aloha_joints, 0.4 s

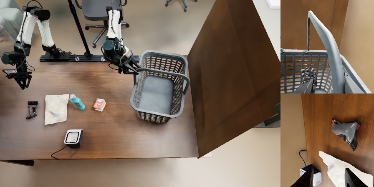R joints -25 71 39 -9 -20 73, 345 -343 162, 78 2 -62, -62 -1 -78, 37. L joints -2 79 65 10 -61 -14, 380 392 395, 50 87 -3, 85 -48 19, 33. Camera 919 392 1192, -45 1 -89, 0 100 1
[-0.028, 1.373, 1.126, 0.177, -1.072, -0.247, 0.31, -0.435, 1.246, 0.684, -0.165, -0.354, 1.267, 0.35]

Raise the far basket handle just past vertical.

[-0.025, 1.344, 1.091, 0.183, -1.075, -0.245, 0.30, -0.435, 1.246, 0.684, -0.165, -0.354, 1.267, 0.36]
